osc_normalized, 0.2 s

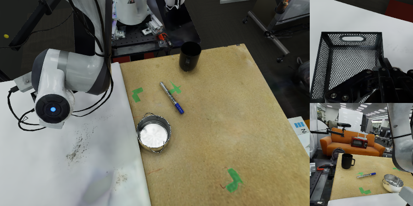R 368 -331 52, -63 -24 -74, -36 93 0, 3. Camera 820 -67 701, -46 10 -88, 21 98 0

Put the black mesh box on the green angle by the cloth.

[0.001, 0.010, 0.068, 0.000, 0.000, 0.000, 1.00]
